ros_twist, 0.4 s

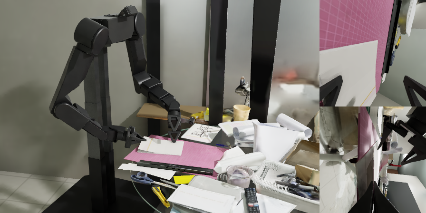R 298 -54 20, 96 23 -17, 17 4 99, 0. L 446 -15 59, 29 -80 -52, 18 -49 85, 99. Base. Camera 1006 -1564 813, -36 87 -34, 92 38 0

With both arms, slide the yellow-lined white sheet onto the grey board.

right_twist: {linear: {x: 0.000, y: 0.000, z: 0.000}, angular: {x: 0.00, y: 0.00, z: 0.00}}
right_gripper: {position: 0.008}
left_twist: {linear: {x: 0.000, y: -0.001, z: 0.000}, angular: {x: 0.00, y: 0.00, z: 0.00}}
left_gripper: {position: 0.100}
cmd_vel: {linear: {x: 0.000, y: 0.000}, angular: {z: 0.000}}
